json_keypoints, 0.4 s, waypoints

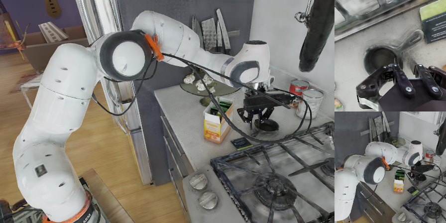R 706 -191 26, 5 -10 -99, -70 70 -11, 28. Camera 38 -491 576, 50 67 -55, 75 -65 -10
{"arm": {"points": [700.0, -179.2, 145.1, 723.0, -208.2, 28.4, 689.0, -174.3, 23.3]}}

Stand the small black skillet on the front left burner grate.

{"arm": {"points": [702.9, -181.0, 143.1, 728.4, -207.1, 26.6, 696.5, -175.0, 21.3]}}
